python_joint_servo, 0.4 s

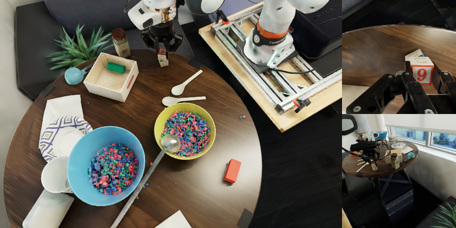R joints -5 -11 -5 -149 -1 139 -58, 424 -70 49, 0 0 -100, -76 65 0, 30. Camera 654 431 676, -21 -40 -89, -88 47 -1
arm.servo_j([-0.083, -0.191, -0.083, -2.596, -0.023, 2.434, -1.021])
arm.gripper.move(0.030)

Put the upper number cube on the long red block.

arm.servo_j([-0.082, -0.185, -0.085, -2.594, -0.014, 2.432, -1.020])
arm.gripper.move(0.000)
